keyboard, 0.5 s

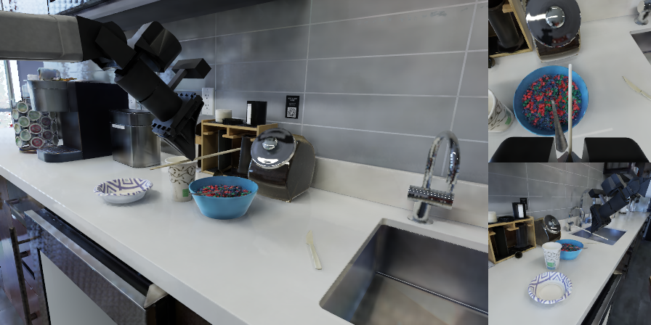R -108 124 562, 56 66 50, 65 3 -76, 3. Camera 293, 1 24 97, 100 -3 0

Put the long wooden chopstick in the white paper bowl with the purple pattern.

> a102 w21 k1 q19 x3
